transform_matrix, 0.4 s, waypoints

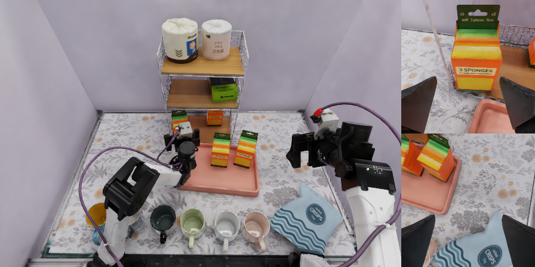R 293 -313 294, 79 17 -58, 20 -98 -1, 90. L 506 105 123, 97 26 -1, 26 -97 -1, 90. Camera -97 12 862, 64 0 -77, 0 -100 0
right matrix: 0.575 0.198 0.794 0.293 0.108 -0.980 0.166 -0.313 0.811 -0.009 -0.585 0.294; gripper: 0.090
left matrix: 0.015 0.257 0.966 0.506 -0.011 -0.966 0.257 0.105 1.000 -0.015 -0.012 0.123; gripper: 0.090

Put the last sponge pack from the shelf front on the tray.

right matrix: 0.573 0.198 0.795 0.293 0.109 -0.980 0.166 -0.313 0.812 -0.009 -0.584 0.294
left matrix: 0.016 0.204 0.979 0.515 -0.013 -0.979 0.205 0.098 1.000 -0.016 -0.013 0.121; gripper: 0.082
